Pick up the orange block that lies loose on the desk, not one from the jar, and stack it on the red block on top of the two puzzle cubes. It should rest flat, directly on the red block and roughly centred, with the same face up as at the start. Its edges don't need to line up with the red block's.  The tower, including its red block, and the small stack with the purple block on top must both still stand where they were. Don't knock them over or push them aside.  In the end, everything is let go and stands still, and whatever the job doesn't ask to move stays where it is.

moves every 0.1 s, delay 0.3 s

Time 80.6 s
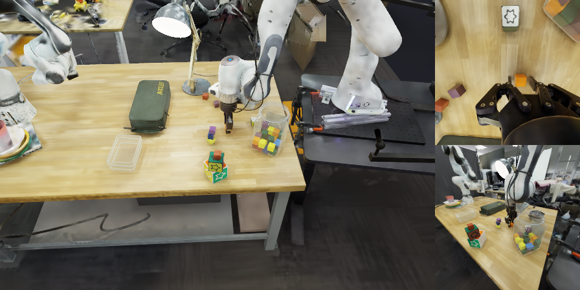C546 R513745519500600500508500400048e579588527

R501500500500500500472
R501500500500500500474
R501500500500500500474
R501500500500500500474
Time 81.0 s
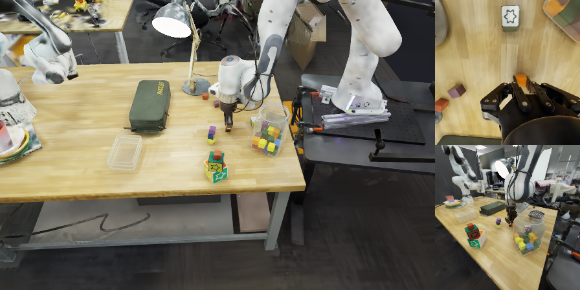C546 R513745519500600500508500400025e580588527

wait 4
R501494500
R501489500
R501481499
R501473499
R502464498
R504458497
R506452494
R506448492
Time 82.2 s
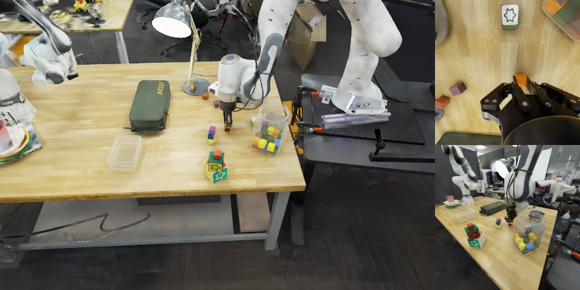C546 R512742518498600500509500400025e581586527

R507444486
R507442482
R506440475
R505439469
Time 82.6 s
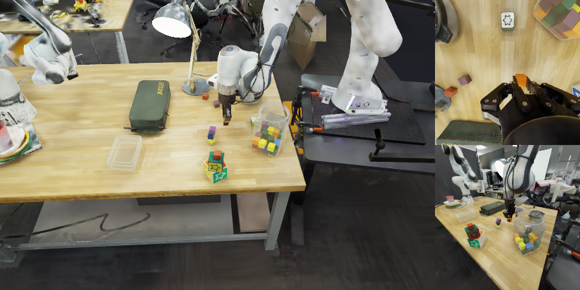C546 R510731516498600501509501400025e587579527

R504441460
R502443452
R498449441
R494455434
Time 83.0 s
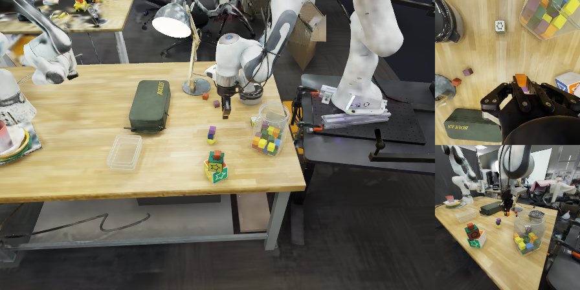C546 R509715508498600501509501400025e595572525

R491465428
R489474425
R488485428
R486495431
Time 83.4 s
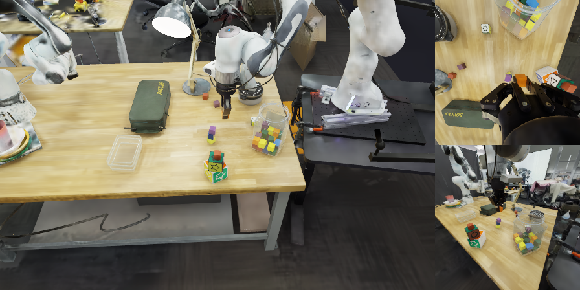C546 R508703491498600500509500400025e600569521

R485505438
R485511443
R485515451
R487517456
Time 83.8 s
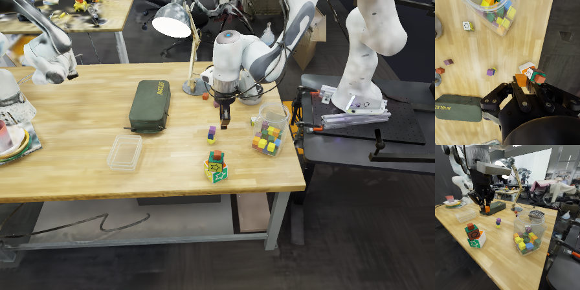C546 R506698467497600500509500400025e599572514

R488518465
R490518472
R492515480
R494513486
